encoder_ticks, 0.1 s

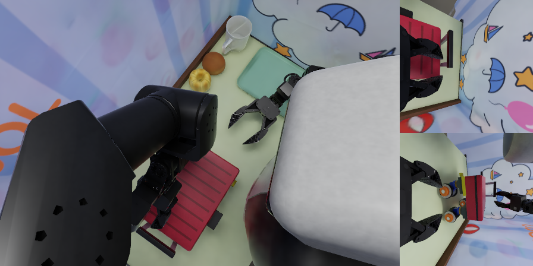R joints 37 -35 6 -99 -15 -32 57, 186 -113 91, 25 94 -21, 97 -26 1, 70. L joints -127 1 -133 -114 -43 -84 -23, 260 242 259, -3 68 -73, 100 3 -1, 44. Camera 200 85 871, 12 -17 -98, -82 -58 0
2470,1647,2114,926,1881,1678,2697,70,604,2058,531,754,1559,1087,1787,44

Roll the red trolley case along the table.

2470,1647,2114,926,1881,1678,2697,70,556,2057,592,778,1357,1028,2044,44
